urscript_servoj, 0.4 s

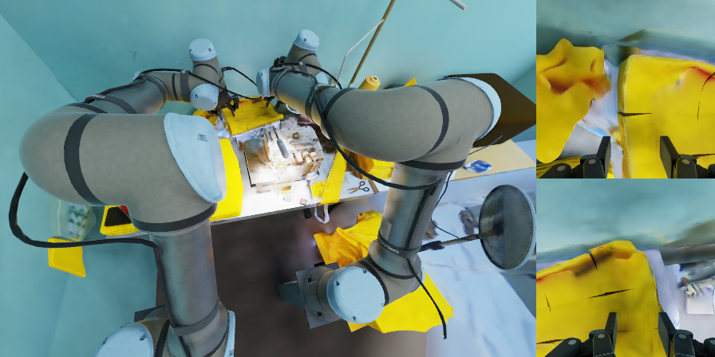R joints -82 -123 -80 -53 100 16, 761 -233 149, 23 19 -95, -10 -97 -22, 44. L joints -98 -128 -75 -56 81 -16, 742 -24 124, 19 -18 -96, 10 -97 21, 51. Camera 69 4 740, 46 -19 -86, -22 -97 10
servoj([-1.4295, -2.1537, -1.3904, -0.9231, 1.7494, 0.2800]) # right
rq_move(128) # right
servoj([-1.7028, -2.2293, -1.3136, -0.9762, 1.4207, -0.2722]) # left
rq_move(107) # left

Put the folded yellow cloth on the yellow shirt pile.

rq_move(129) # right
servoj([-1.7026, -2.2344, -1.3164, -0.9671, 1.4202, -0.2725]) # left
rq_move(106) # left
